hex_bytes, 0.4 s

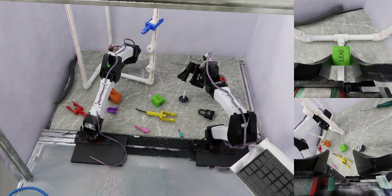R 196 939 1000, -47 35 81, 79 58 20, 87. L -234 1105 1284, -84 43 33, 36 0 93, 58. Camera 1165, -1 74 68, 100 1 0

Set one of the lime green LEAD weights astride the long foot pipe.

80080080080080080000078A8038498188007F3CDF
